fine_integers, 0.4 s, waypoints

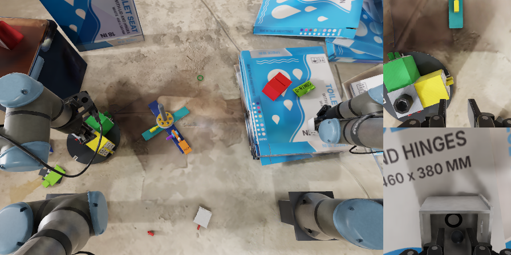R 358 -556 142, 2 7 -100, -99 16 -1, 27. L 282 355 292, 2 -2 -100, -82 -57 0, 28. Camera 75 7 945, 33 -1 -94, -1 -100 1
35790,-55634,14180,-19933,23490,563,2681,28225,35528,29160,27714,-14554,388,2811

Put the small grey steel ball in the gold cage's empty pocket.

35827,-55622,13398,-19933,23490,549,2620,28224,35530,29162,27713,-14557,381,2835
